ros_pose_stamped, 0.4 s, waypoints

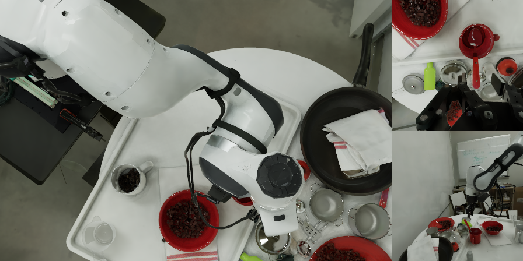R 690 -6 199, 14 -2 -99, -3 100 -2, 45. Camera 561 -108 1120, -10 15 -98, 82 57 0
pose: {position: {x: 0.6902, y: -0.0059, z: 0.1994}, orientation: {x: -0.014, y: 0.997, z: -0.010, w: 0.072}}
gripper: {position: 0.0452}

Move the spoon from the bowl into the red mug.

pose: {position: {x: 0.6602, y: -0.0001, z: 0.2789}, orientation: {x: -0.017, y: 1.000, z: 0.000, w: -0.006}}
gripper: {position: 0.0454}
